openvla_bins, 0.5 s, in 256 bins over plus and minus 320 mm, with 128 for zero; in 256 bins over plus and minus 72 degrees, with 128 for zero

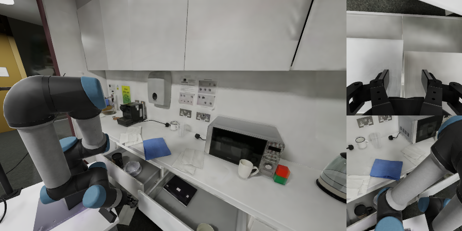R -239 490 675, 27 59 76, -87 -19 46, 50. Camera 585, 3 -95 -31

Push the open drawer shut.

134 125 137 128 128 128 149
